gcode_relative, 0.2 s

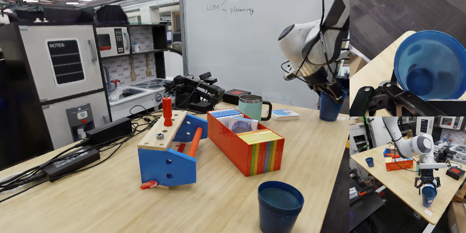R 368 -459 85, -48 -44 -76, -70 72 2, 89. Camera 302 567 360, 61 -70 -36, -76 -64 -5

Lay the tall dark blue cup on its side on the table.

G91 G1 X0.6 Y-0.1 Z0.0
